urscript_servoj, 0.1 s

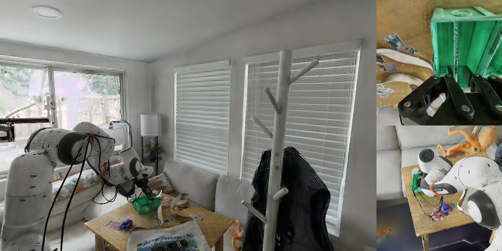R joints 1 6 21 -126 -31 150 57, 593 208 58, 41 -7 -91, 19 98 1, 24. Camera -56 -727 635, 71 69 -12, 70 -71 2
servoj([0.0173, 0.1104, 0.3591, -2.2008, -0.5449, 2.6257, 0.9978])
rq_move(184)

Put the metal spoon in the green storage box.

servoj([0.0082, 0.0754, 0.3783, -2.0560, -0.2780, 2.3718, 0.7472])
rq_move(66)
